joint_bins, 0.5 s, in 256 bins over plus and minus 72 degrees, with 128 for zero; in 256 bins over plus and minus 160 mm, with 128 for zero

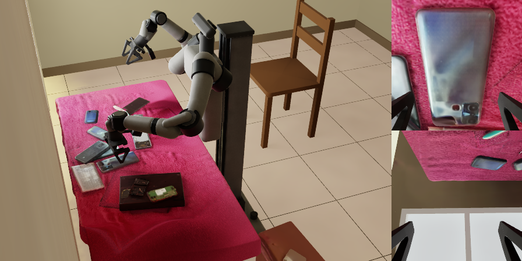R joints 48 57 113 -137 -53 -89 -15, 299 -381 224, 71 0 -71, 0 100 1, 89. L joints -48 47 -53 -105 -34 -38 -81, 461 108 44, 1 0 -100, -15 99 0, 89. Torso joints 507. Base. Camera 678 1724 1330, -27 -76 -59, -94 33 0

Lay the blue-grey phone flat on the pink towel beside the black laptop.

128 128 128 128 128 128 128 252 132 125 128 132 121 128 132 252 128 128 128 128
